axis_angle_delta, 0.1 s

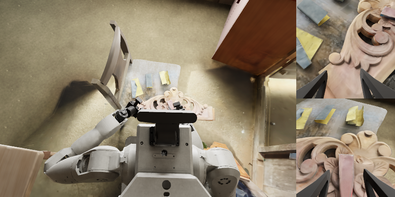R 370 -112 76, 78 28 -55, 33 -94 -1, 53. L 368 123 77, 52 -48 -71, -68 -73 0, 53. Camera 34 50 1290, 31 1 -95, 2 -100 -1

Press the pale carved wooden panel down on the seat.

right position: -1.5 -1.7 3.2; rotation: -0.68 -0.68 0.28 0.4; gripper: 5.4
left position: -2.0 0.2 2.8; rotation: -0.54 -0.19 -0.82 0.4; gripper: 5.4
